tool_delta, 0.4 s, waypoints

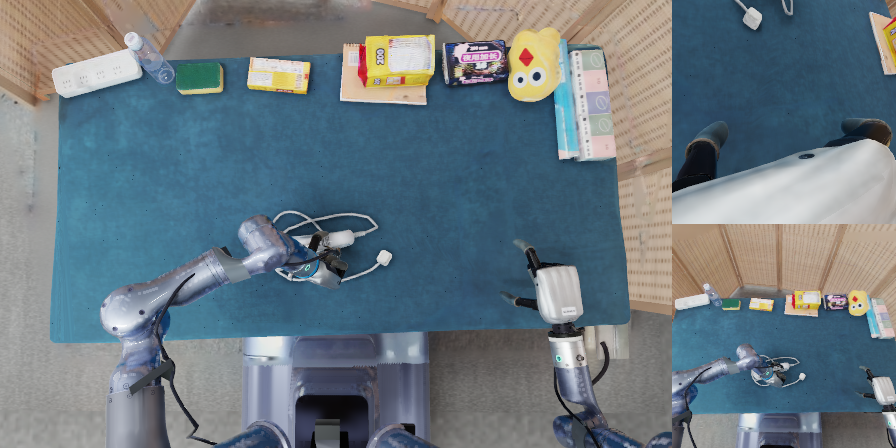R 361 876 -18, -52 76 39, 16 -37 92, 102, tips 13 60 148, 11 155 151, -5 80 82, -21 78 76, -36 78 70. L -31 943 45, 13 66 74, 22 71 -67, 29, tips -10 92 125, 5 120 151, 12 75 84, 26 81 77, 40 83 66. Camera 1021, -1 100 9, 100 1 0

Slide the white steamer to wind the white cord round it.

L507515487495511511471t500499501i500499500
